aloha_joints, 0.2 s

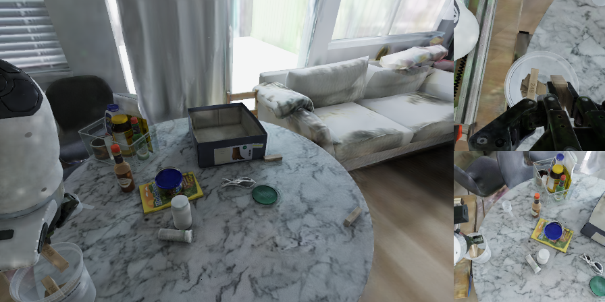R joints -21 -32 -21 -157 9 108 40, 238 -120 216, -8 46 -88, 99 14 -2, 14. Camera 237 -516 577, 66 47 -58, 58 -81 0
[-0.374, -0.551, -0.362, -2.742, 0.157, 1.877, 0.691, 0.16]

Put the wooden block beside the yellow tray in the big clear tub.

[-0.382, -0.588, -0.374, -2.797, 0.186, 1.885, 0.699, 0.00]
